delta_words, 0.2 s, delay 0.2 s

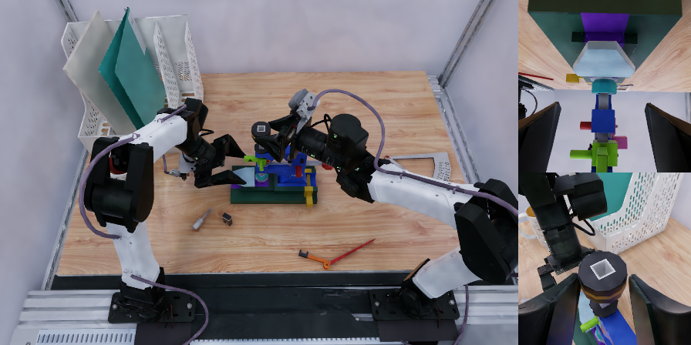R 10 664 524, -86 1 52, 52 -1 86, 44. L -60 828 530, 53 85 -2, 0 2 100, 76. Camera 920, -1 85 53, 100 1 0

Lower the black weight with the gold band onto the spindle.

R down 15 tipnear 1 ccw 1 tipright 1 close 44 L close 1
